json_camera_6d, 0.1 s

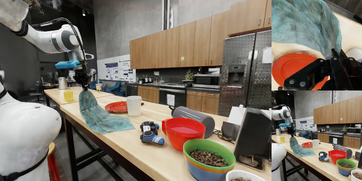R -309 -12 729, 10 94 31, -92 -3 39, 9. Camera 282, -4 -99 -16
{"arm": {"position": [-0.309, -0.012, 0.729], "rotation": [-0.379, 0.327, -0.866, -0.920, -0.030, 0.391], "gripper": 0.009}}

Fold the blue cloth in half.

{"arm": {"position": [-0.258, -0.049, 0.702], "rotation": [-0.374, 0.333, -0.866, -0.921, -0.021, 0.389], "gripper": 0.000}}
